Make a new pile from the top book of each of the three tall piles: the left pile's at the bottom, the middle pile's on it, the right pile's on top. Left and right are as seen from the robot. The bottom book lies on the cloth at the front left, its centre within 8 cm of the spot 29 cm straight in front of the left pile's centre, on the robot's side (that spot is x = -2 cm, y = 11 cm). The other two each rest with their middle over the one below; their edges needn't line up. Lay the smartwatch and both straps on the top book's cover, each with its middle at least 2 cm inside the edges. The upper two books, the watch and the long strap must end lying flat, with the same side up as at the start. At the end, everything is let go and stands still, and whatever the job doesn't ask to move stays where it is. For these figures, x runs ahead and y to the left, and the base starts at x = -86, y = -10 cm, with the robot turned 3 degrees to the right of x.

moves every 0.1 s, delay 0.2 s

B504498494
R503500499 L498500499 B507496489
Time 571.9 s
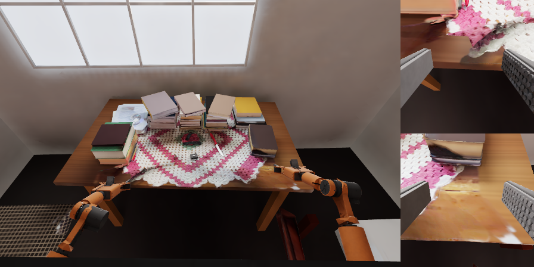C544 R600691390500566575600500500073e606650252 L405704378500566575600500500072e398652239 E500543

R503500499 L498500499 B511494484
R503501499 B514492481
R502501499 B515492480
R502500499 B515491480
B515491480
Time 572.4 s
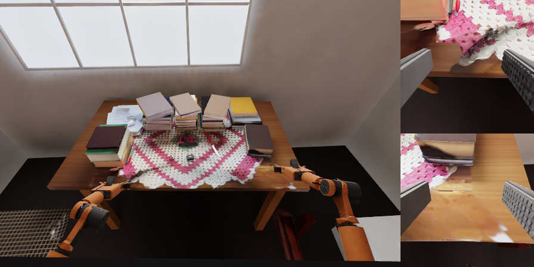C544 R602691391501566575600500499073e607650252 L407704380501566575600500499072e398652240 E500543

B514491480
B514492480
B514492480
B515492480
B515492480
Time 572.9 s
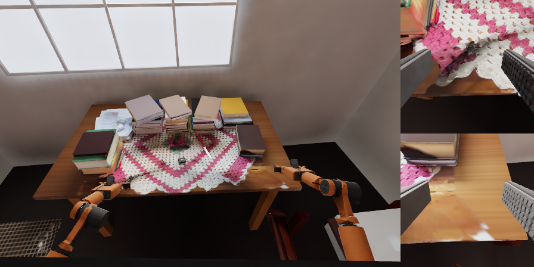C544 R602688389501566575600500499073e606647251 L407701379501566575600500499072e398650239 E500543

B515492480
B515491480
B515491480
B515491480
B515492481
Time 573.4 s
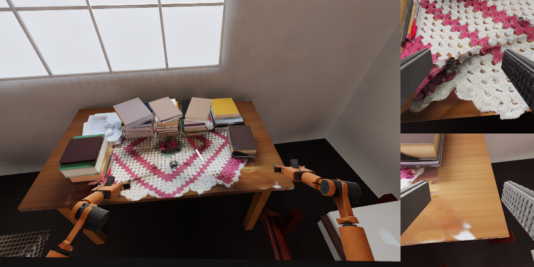C544 R602691386501566575600500499073e605650247 L406704376501566575600500499072e397653236 E500543

B515492481
B514492480
B514492480
B514492480
B515492480
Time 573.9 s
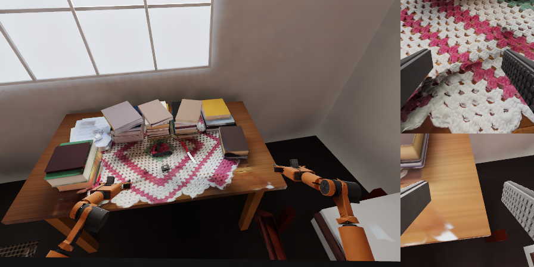C543 R606690395500566575600500500073e611649257 L410703382500567575600500500072e403652243 E500543

B515492480
B515492480
B515491480
B515491480
B515491480
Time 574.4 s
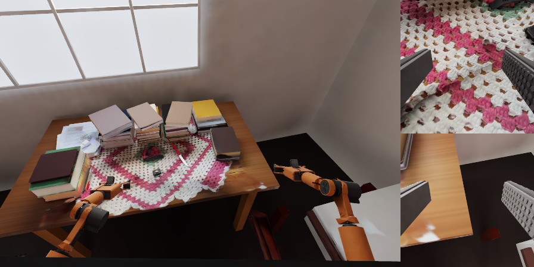C544 R604690391500566575600500500073e609649253 L408703379500567575600500500072e401652239 E500543

B515492480
B515492480
B515492480
B515492480
B515492481
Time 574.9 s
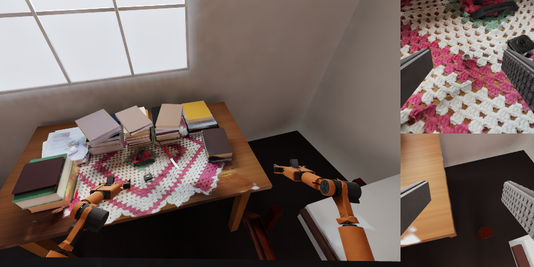C544 R603692391501566575600500499073e608651253 L408705380501567575600500499072e399654241 E500543

B514492480
B514492481
B514492480
B515492480
B515492480
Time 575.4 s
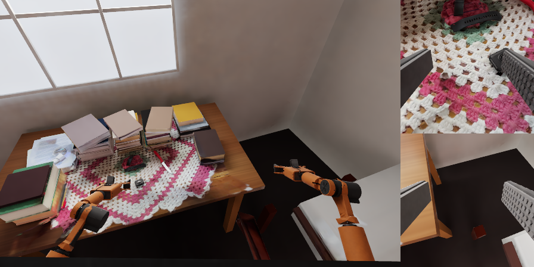C544 R602692391502566575600500498073e605651253 L406705382501567575600500498072e397654242 E500543

B515492480
B515492480
B515492480
B515492480
B515492480
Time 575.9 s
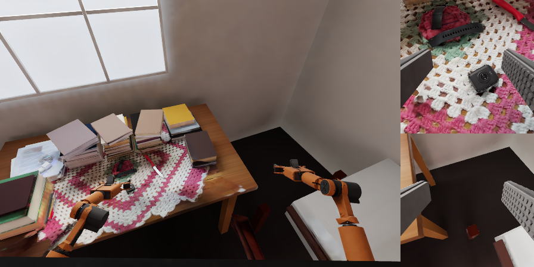C544 R604686391502566575600500498073e606645253 L408699382502567575600500498072e398648243 E500543

B515492480
B515492480
B515492480
B515492481
B515492481
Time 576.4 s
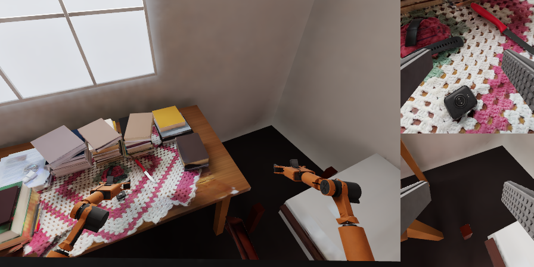C544 R607697389501566575600500498073e610656251 L411710380501567575600500498072e402659240 E500543

B515492480
B515492480
B515492480
B511494486
B507496491
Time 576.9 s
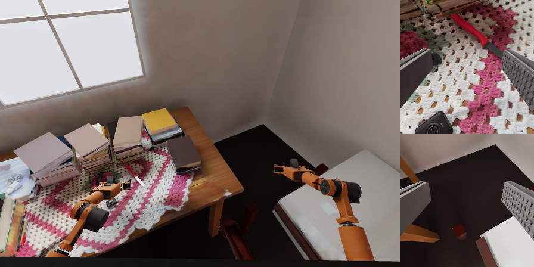C544 R604694393501566575600500499073e608653255 L408707382501567575600500499072e399656242 E500543

hold
hold
hold
hold
hold
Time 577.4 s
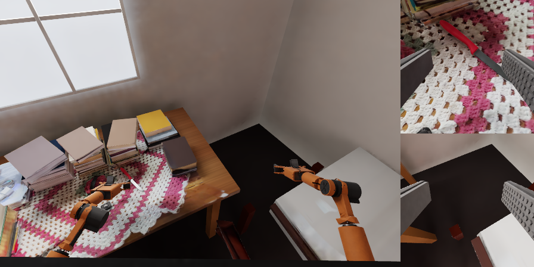C544 R605691393500566575600500500073e611650255 L410704380500567575600500500072e403653240 E505544

E751529
E751529
E703510
E633501
E562500
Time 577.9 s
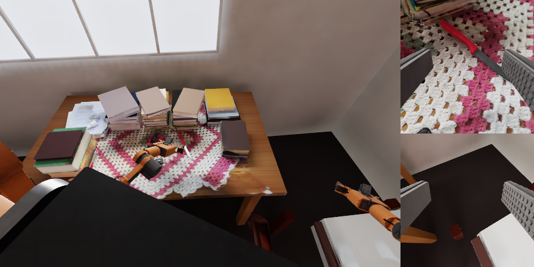C548 R657686345529566569592500461073e608644215 L472699409529567569592500461072e411647283 E529549

E514500
hold
hold
L496504507502500505500e502499507
L485512526508501517500e507497526
L470510552516500528500e512493545
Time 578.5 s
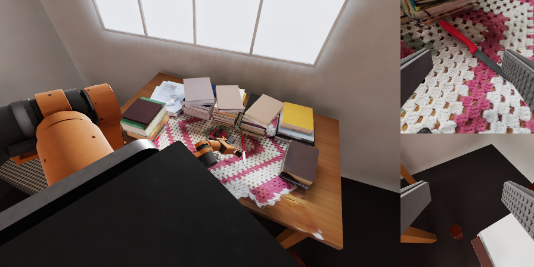C549 R683687263558566548564500423073e581646170 L548701405556568548564502423072e437648325 E550549

L458494573522497532500e514488553
L457477574523495529500e513486549
L471474552517495519500e509489533
L490487521507498507500e504495513
L499497504
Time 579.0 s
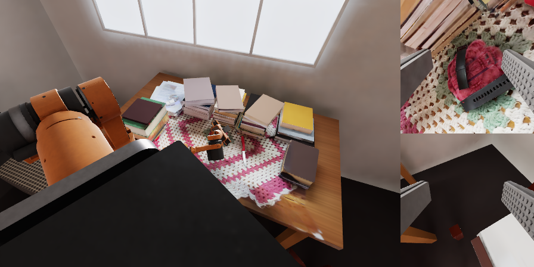C549 R683687263558566548564500423073e580646170 L529697437518565574554557437072e442644343 E550549

hold
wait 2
L493503503502500503500e497499503
L474507514508499511500e491495513
L451508528516498520500e485490525
L435498540523499526500e480485533
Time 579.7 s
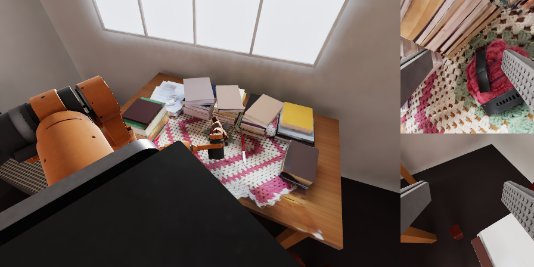C549 R683687263558566548564500423073e580646170 L524698440512561578549565442072e441641349 E550549

L430481547529502528500e478481536
L437465547533505526500e478478535
L451457539531508522500e481478531
L467460528525509517500e485481524
L482474516516506510500e492488515
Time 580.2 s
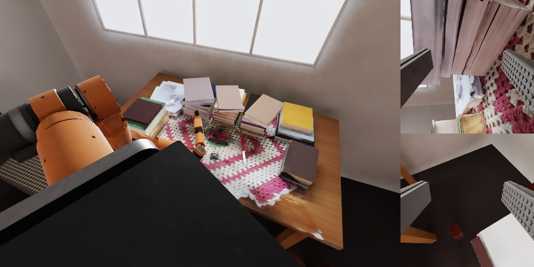C549 R683687263558566548564500423073e581646170 L491687463498513599509599487072e432633364 E550549

L494490506506502504500e498496505
L500498501
hold
hold
hold
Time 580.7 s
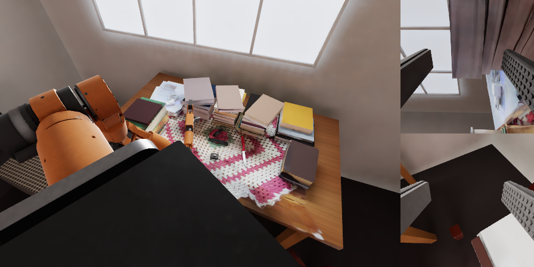C549 R683687263558566548564500423073e581646170 L486680467502499600500600501072e430629370 E550549

L501500508e502498503
L502500523e509495507
L502499526e510495508
L502499513e505497504
L501500502
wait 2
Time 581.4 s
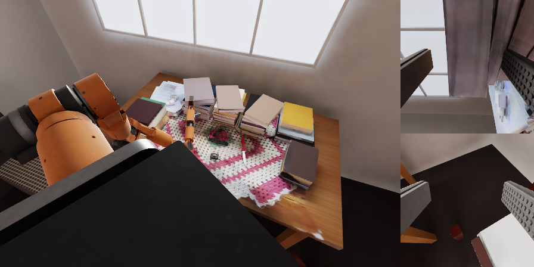C549 R683687263558566548564500423073e581646170 L487680475502499600500600501072e433627372 E550549

hold
L500500500500500500460
L500500500500500500460
L500500500500500500460
L500499501500501500460
L499499501500500500461
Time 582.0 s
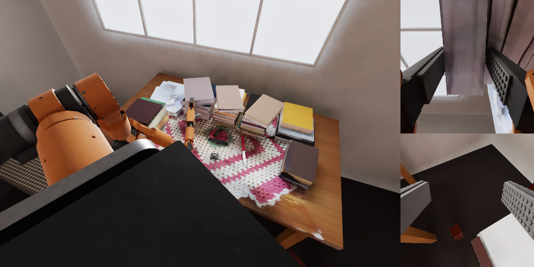C549 R683687263558566548564500423073e581646170 L487680475502499600500600501039e433628372 E550549

L500500499500500500461
L500500500500500500461
L500494500
L500488500
L500486500
L500484501
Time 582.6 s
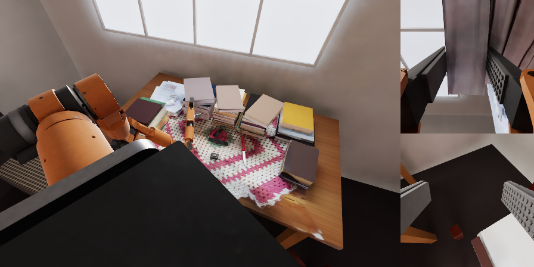C549 R683687263558566548564500423073e580646170 L487679474503501600499600499039e431627373 E550549

L500483501
L500483501
L499486501
L499486501
L500484500
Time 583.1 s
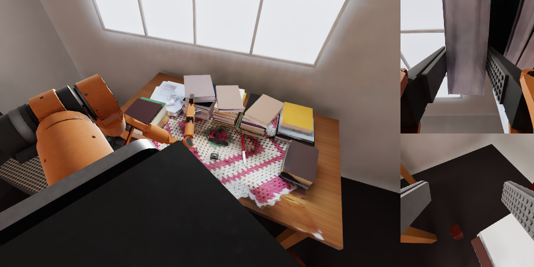C549 R683687263558566548564500423073e580646170 L487673474503501600498600499039e426624375 E550549

L500483500
L500483501
L500483501
L500483501
L499486501
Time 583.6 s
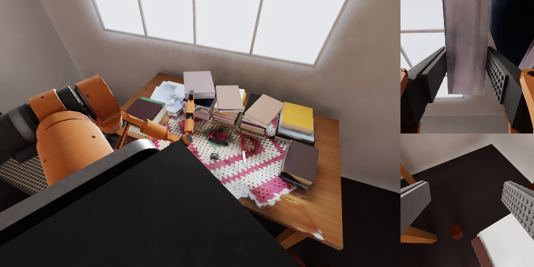C549 R683687263558566548564500423073e580646170 L487665474503501600498600499039e423621377 E550549

L499492500
L500496500
L500497501
L500497501
L500496500
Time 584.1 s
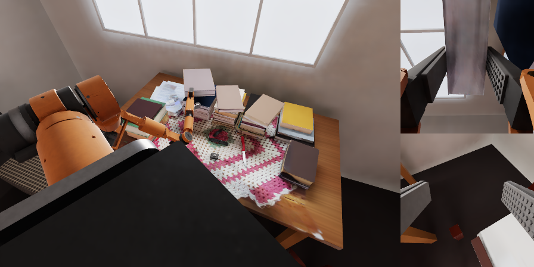C549 R683687263558566548564500423073e580646170 L487663474503501600498600499039e421620378 E550549

L500496500
L501498501
hold
hold
hold
hold
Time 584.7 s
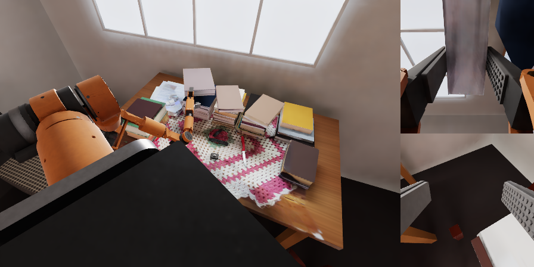C549 R683687263558566548564500423073e580646170 L487662474503500600499600500039e419620377 E550549

L497501495e495500498
L488506482502503500490e483502492
L478512464503507500490e467503485
L471514449504510501490e456501479
L467512439504512500490e450497476
L467507433502514498490e448491476
L470503432501514497490e451487477
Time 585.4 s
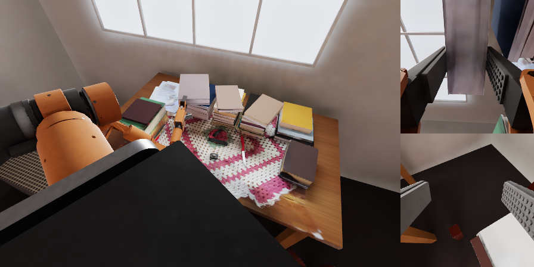C549 R683687263558566548564500423073e581646170 L475666453517494598501600506039e404619370 E550549

L474499438500513497490e460485481
L480497452499510497490e469485487
L488497471499506498490e482491492
L495499489e493496497
L499500498
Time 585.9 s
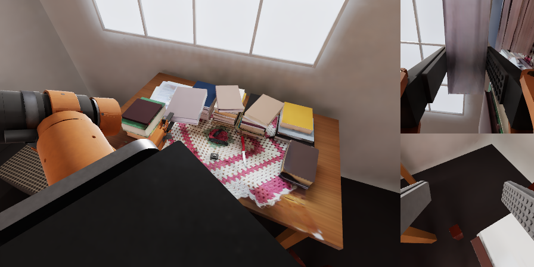C549 R683687263558566548564500423073e580646170 L464666425537493593508600504039e386614362 E550549

hold
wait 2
L500522496496504503490e502499503
L495570485488513509490e505497509
L483601477482518514490e507496513
L477579481485513513490e506497510
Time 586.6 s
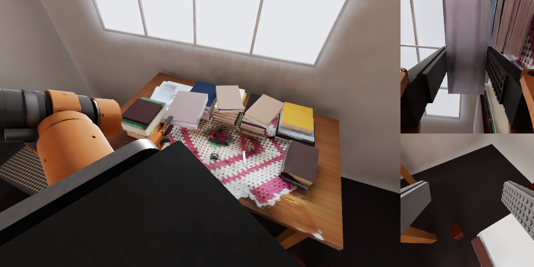C549 R683687262558566548564500423073e580646170 L463679421546503589504600495039e385613363 E550549

L488530493494505506490e502498505
L498503501
hold
hold
hold
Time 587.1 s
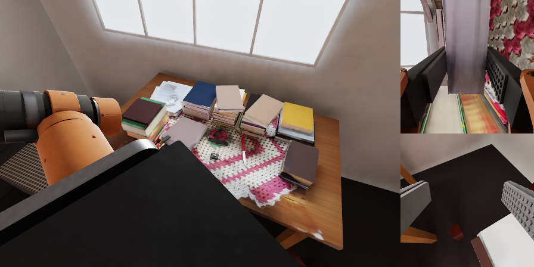C549 R683687262558566548564500423073e580646170 L457699416555520581491598482039e387611367 E550549

L500506502496500503527
L501510503492500506527
L502512503492501508525
L501513502492501509508e494485507
L501513503491500509500e493484506
L500513502491500508500
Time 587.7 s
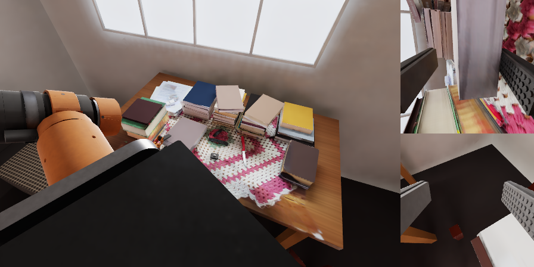C549 R683687262558566548564500423073e580646170 L458703418553534578482594471065e386606371 E550549

L496507496495501505500
L493502490
L492501489
L492501488
L492501487e492502491
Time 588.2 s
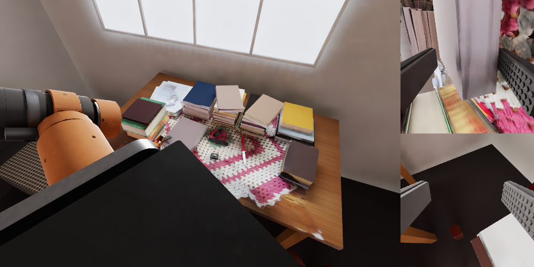C549 R683687262558566548564500423073e580646170 L457705416550543575477590463065e384601373 E550549

L492502488e492502491
L493497492502500499500
L496491495505500497500
L497489495507500497500
L497489495507500497500
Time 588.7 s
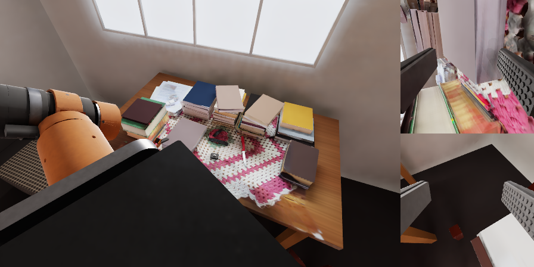C549 R683687263558566548564500423073e580646170 L454702412552538577480593468065e381602369 E550549

L497492496505500498500
L497492496505500498500
L497489496506500497500
L497489496506500497500
L497489496506500497500
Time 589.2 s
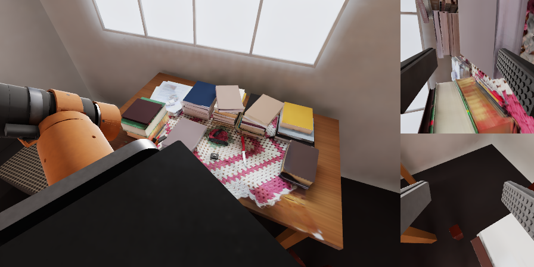C549 R683687263558566548564500423073e580646170 L454695411554524581487597479065e380606364 E550549

L497491497505500498500
L502493500504499499500
L506493502503497500500
L507492503502496500500
L507492503502497500500
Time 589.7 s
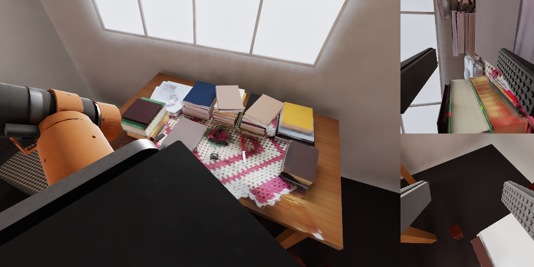C549 R683687263558566548564500423073e580646170 L454688410553514583493599488065e379609361 E550549

L507493503502497500500
L507493504502496500500
L508493504503496500500
L508492503503496500500
L504496501
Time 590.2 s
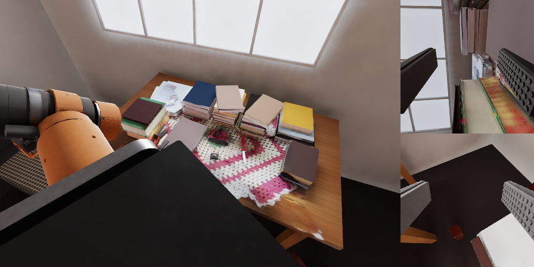C549 R683687263558566548564500423073e580646170 L459683413548508587496600493065e380611359 E550549

hold
L500503500
L499503500
L499503499
L500502499
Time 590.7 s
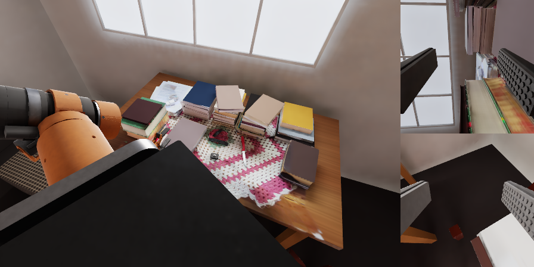C549 R683687263558566548564500423073e580646170 L460681413546507589497600494065e381613358 E550549

hold
L506502504e503504499
L523504515502498500500e513515496
L545505529505496499500e528530492
L567503539505495498500e543540491
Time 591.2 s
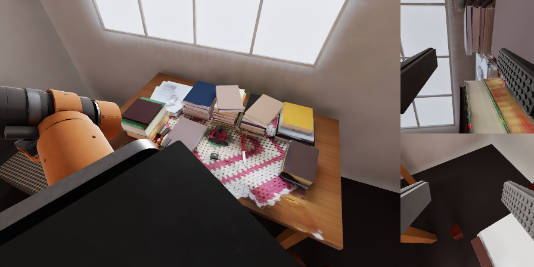C549 R683687263558566548564500423073e580646170 L464682416545506589496600495065e386617357 E550549

L584498545504495498500e557542492
L594492546503496498500e569539495
L598485542501497497500e575532498
L592480534500498496500e573522500
L576479524499499497500e561513501
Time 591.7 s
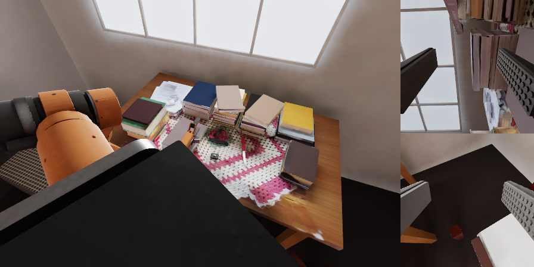C549 R683687262558566548564500423073e580646170 L513679440537499593498600502065e415635354 E550549

L548485513e538506500
L519494504e515502500
L504499500
hold
hold
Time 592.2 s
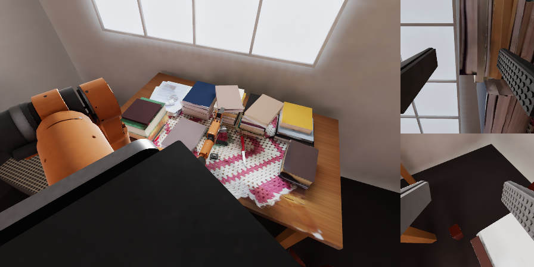C549 R683687262558566548564500423073e580646170 L530675444537499593500600501065e433639354 E550549

hold
L503500509e504498505
L507500525e513494513
L507499528e514493514
L504498514e507497507
L501498503
hold
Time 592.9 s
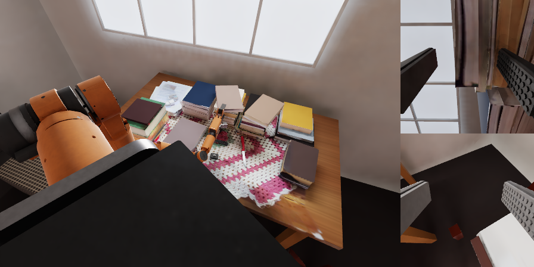C549 R683687262558566548564500423073e580646170 L532675453536499593500600501065e436637358 E550549

hold
hold
L500500500500500499460
L500500500500500499460
L500500500500500500460
L500500500500500500466
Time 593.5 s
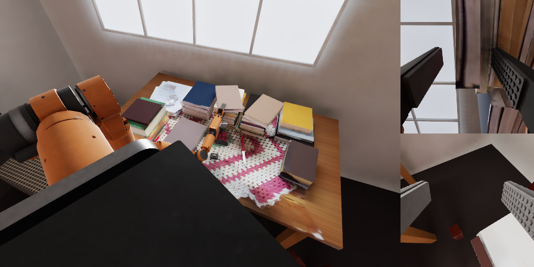C549 R683687262558566548564500423073e580646170 L532675453536499593500600501029e437637358 E550549

L500500500500500500477
L500500500500500500477
L500500500500500500477
L500494500
L500488500
L500487500
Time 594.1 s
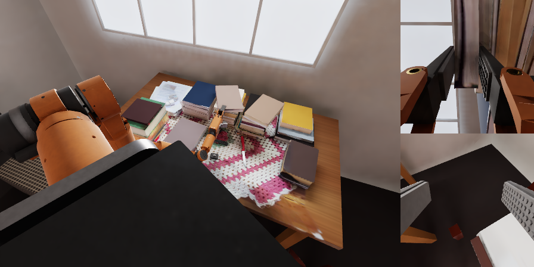C549 R683687262558566548564500423073e580646170 L532675453537500593500600500023e436637358 E550549

L500485500
L500485500
L499486500
L499485501
L500487501
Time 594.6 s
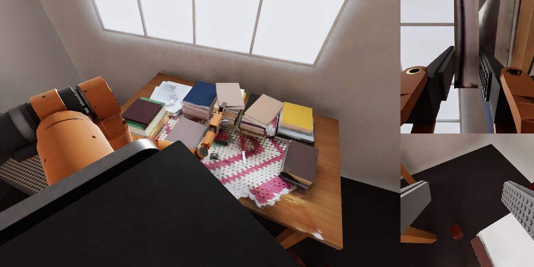C549 R683687262558566548564500423073e580646170 L532668452537501593500600500023e433637358 E550549

L500493500
hold
hold
hold
hold
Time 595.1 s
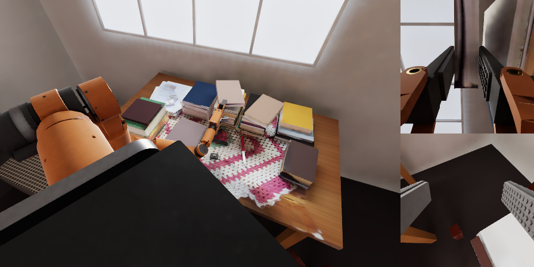C549 R683687262558566548564500423073e580646170 L532665453537501593500600500023e427635359 E550549

L486501496501499500490e490499500
L451505484503498499490e463494500
L415508469504497498490e435485500
L396505456503497499490e422473501
L399499451502499499490e426465502
L417495456500500498490e442465504
L449495471e466475504
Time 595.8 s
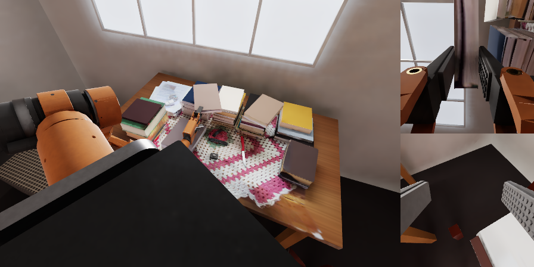C549 R683687263558566548564499423073e580646170 L490665436532494594504600505023e404628360 E550549

L481498489e488490502
L497499498
hold
hold
hold
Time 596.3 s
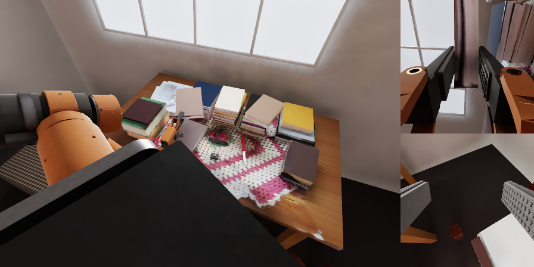C549 R683687262558566548564499423073e580646170 L477664428533495594505600504023e391620360 E550549

L498510495499501500490e499502496
L490536479497505501490e496508486
L481561461495508503490e493512475
L474573448493509505490e492514469
L474566447492509504490e492512470
L482543462494506503490e495507480
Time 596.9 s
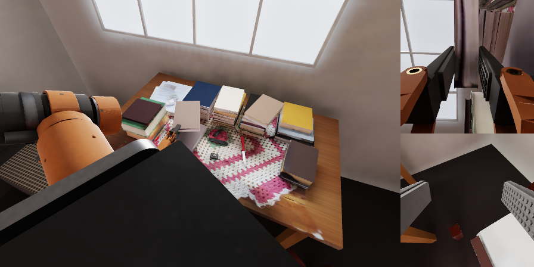C549 R683687262558566548564499423073e580646170 L469686414542502591502600497023e389623354 E550549

L492516485498502502490e498503492
L499502498
hold
hold
hold
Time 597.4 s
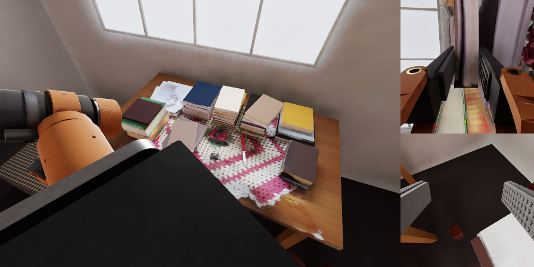C549 R683687262558566548564500423073e580646170 L465698404547508588499600491023e387624348 E550549

L500504502496500502540
L501507503492500505540
L501509503490500507536
L501508503491500506517
L501508503491501506500
L501509503490501507500
L497505496495500504500
